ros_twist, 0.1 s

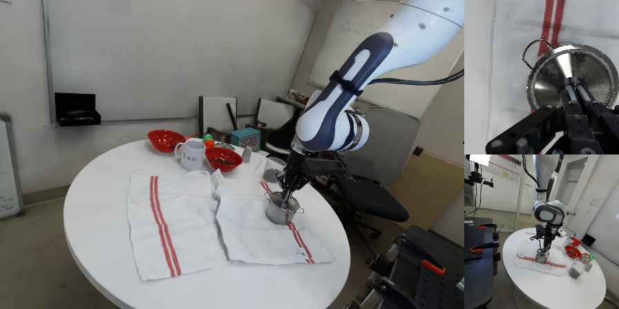R 500 -128 86, -1 -1 -100, 41 91 -1, 2. Camera 256 511 473, 56 -72 -41, -69 -68 25

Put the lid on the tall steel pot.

twist: {linear: {x: -0.005, y: -0.003, z: -0.005}, angular: {x: 0.02, y: 0.00, z: 0.01}}
gripper: {position: 0.003}
